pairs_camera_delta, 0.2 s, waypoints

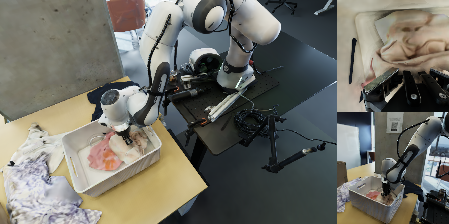R -211 150 899, -1 59 81, 51 70 -51, 9. Camera 868, 0 -60 -80

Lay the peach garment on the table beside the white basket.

position x=+2 y=-42 z=-56 rotation rx=-0.2 ry=+0.3 rz=-0.3 grip=-9
